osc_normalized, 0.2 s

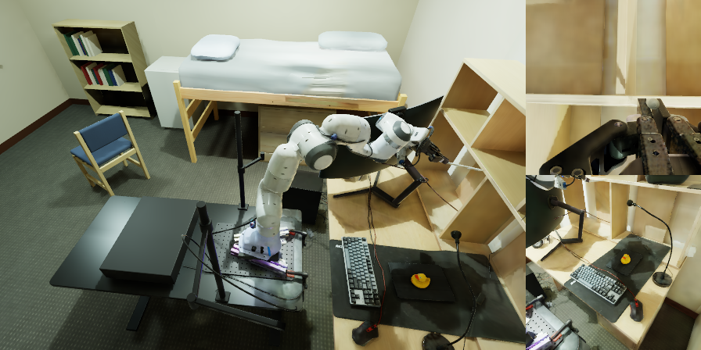R 762 216 498, 87 -23 -44, 25 97 -2, 8. Camera 50 -756 1233, -7 73 -68, 99 10 0

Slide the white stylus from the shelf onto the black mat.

[-0.031, -0.089, -0.148, 0.018, 0.084, 0.027, 1.00]
